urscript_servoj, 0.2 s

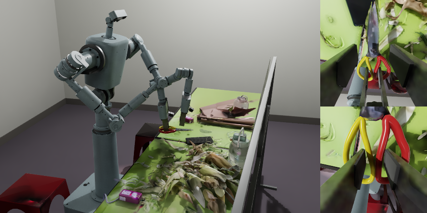R joints 140 -105 -120 -85 6 118 21, 399 -19 106, 14 4 -99, 26 -97 0, 30. L joints -143 -114 136 -68 -24 114 -74, 490 6 151, -13 -4 -99, 27 -96 1, 52. Camera 966 -1674 887, -32 88 -34, 94 34 0
servoj([2.4500, -1.8407, -2.0871, -1.4905, 0.0993, 2.0653, 0.3700]) # right
rq_move(167) # right
servoj([-2.4909, -1.9971, 2.3699, -1.1886, -0.4196, 1.9959, -1.2832]) # left
rq_move(105) # left

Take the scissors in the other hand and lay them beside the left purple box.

rq_move(200) # right
servoj([-2.4828, -1.9696, 2.4129, -1.1570, -0.4565, 1.9379, -1.3193]) # left
rq_move(111) # left
